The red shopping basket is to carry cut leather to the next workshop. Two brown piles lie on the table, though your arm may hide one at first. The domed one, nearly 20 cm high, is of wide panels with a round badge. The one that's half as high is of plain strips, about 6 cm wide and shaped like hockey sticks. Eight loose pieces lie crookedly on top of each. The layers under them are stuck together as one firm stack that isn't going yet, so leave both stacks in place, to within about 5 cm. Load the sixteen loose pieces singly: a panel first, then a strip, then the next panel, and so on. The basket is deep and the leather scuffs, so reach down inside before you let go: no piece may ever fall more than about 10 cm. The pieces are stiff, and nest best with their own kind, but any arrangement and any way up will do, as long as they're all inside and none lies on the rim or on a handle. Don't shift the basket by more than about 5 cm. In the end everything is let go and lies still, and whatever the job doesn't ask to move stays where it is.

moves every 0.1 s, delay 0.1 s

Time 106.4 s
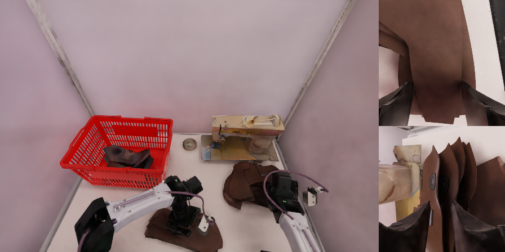C545 R598683346561555557502571429025 L490701303522591465457477413057

L500500500500500500485
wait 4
R503501504500498500500 L497483497498498502490
R506502509500496501500 L493466494495496504490
R507502512500494501500 L492443505495484499490
R505501514501492502500 L493428516496473494490
R500496513503492501500 L488427522496464492490
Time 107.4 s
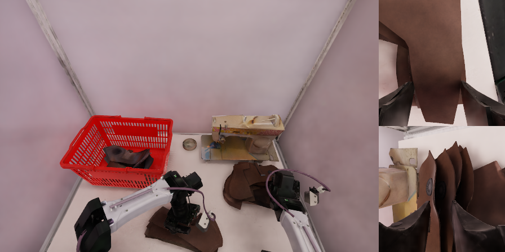C545 R601685347560557556501569428025 L489693304524590464462474411057

R498494511503494500500 L485424521497460490490
R496493509503495500500 L485426518497460489490
R496494507503496500500 L485430517496459488490
R496494506503497500500 L485435518495459488490
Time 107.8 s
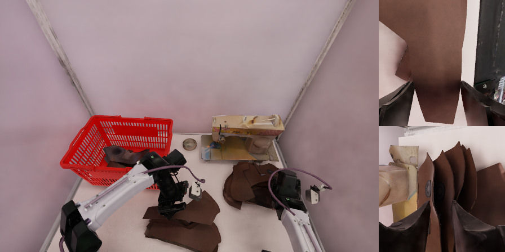C545 R601686348558557558503569428025 L484674313542587474496473404057

R497494506503497500500 L484439519495459488490
R499496507502498500500 L483440521495459488490
R502498508 L482441522496459488490
R505501509 L481444524496459488490
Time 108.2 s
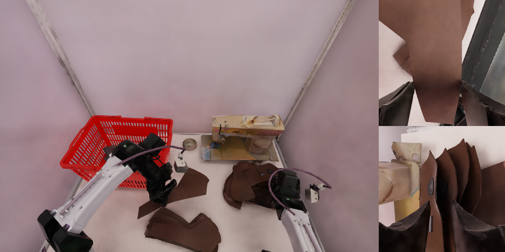C545 R600685349556557560505570429025 L478660321557582490532466411057

R508503510 L480447525496459488490
R509503511 L478452528495459488490
R509502512 L477456530495459488490
R508501511 L475461534495459488490
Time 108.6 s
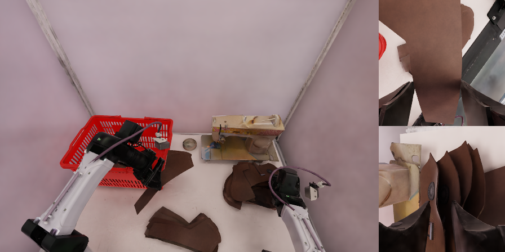C545 R602687352556557560504570429025 L470649330563577509561457434057

R508501510 L475464537495460488490
R506499506 L474466542495460488490
R504498504 L474468546496460489490
R502497502501500499494 L474475551494459489490
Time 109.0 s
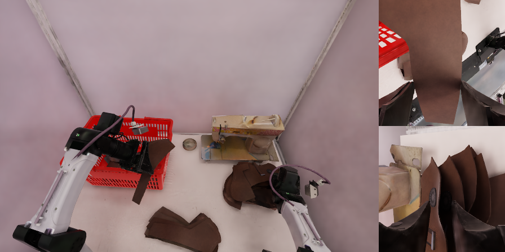C545 R604688355556557560505570429025 L459640341561573529579446472057

R502497501501501499494 L473483553493459490490
R502498501501501499475 L470488555493458491490
R502498500501501499479 L466489556494458492490
R502498500500501499489 L464490557495457493490
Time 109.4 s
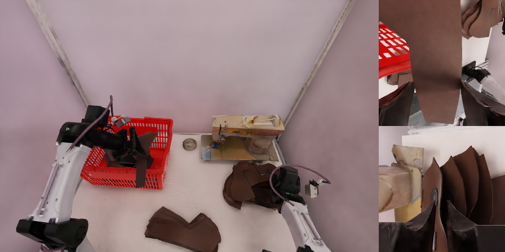C545 R604688355556556561505571430003 L451639353554574540577438511057

L462493557495457494490
L460501556494456496490
L458507554493456498490
R500493498 L455518550492457502490
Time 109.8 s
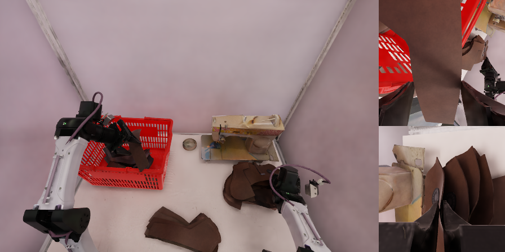C545 R604687355556556561505571430002 L442642365542577548565438543057

R499487496 L453526547492458505490
R497483494 L452541536489461510490
R496480491 L453553527487463513490
R496486491 L459567513482468516490
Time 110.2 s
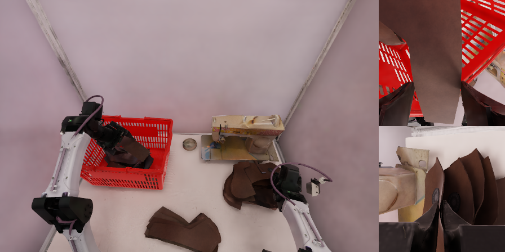C545 R605683355557555561505571430002 L430655374520588544545452575057

R496492492 L464574503480473517490
R496500494 L471564500484480516490
R496502494 L478553498488485514490
R496500496 L484535501494490512490
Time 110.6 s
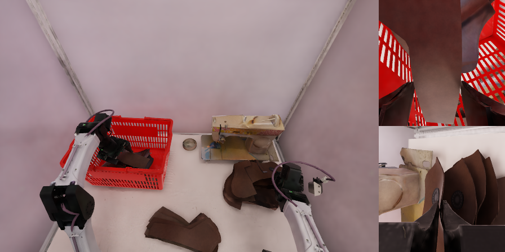C545 R604681354557556560505571430002 L423678370504598522533478592057

R496499496 L488523504497493510490
R497499497 L490512508501495508490
R499498498 L492507508502496507490
L494505507502496507490
